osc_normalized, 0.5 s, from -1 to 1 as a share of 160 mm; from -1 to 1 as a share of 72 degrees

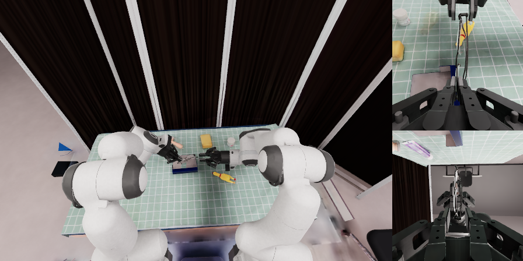R 470 -24 195, 8 99 -8, -100 8 0, 24. L 486 110 163, -5 -68 -73, -100 5 3, 3. Camera -116 9 1125, 65 0 -76, -2 -100 -2

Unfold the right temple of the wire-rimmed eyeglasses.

[-0.040, 0.063, -0.007, -0.002, 0.000, 0.001, 0.43, -0.017, 0.004, -0.009, 0.003, 0.058, 0.056, 1.00]
